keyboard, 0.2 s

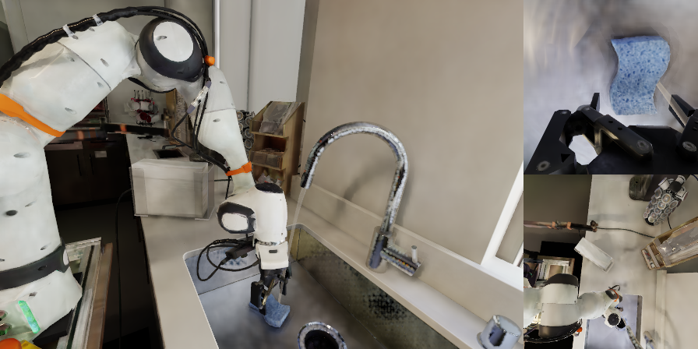R 65 552 524, 10 99 -7, 66 -1 75, 88. Camera 422, 2 31 95, 100 -6 0

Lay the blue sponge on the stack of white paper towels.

> f6 x1
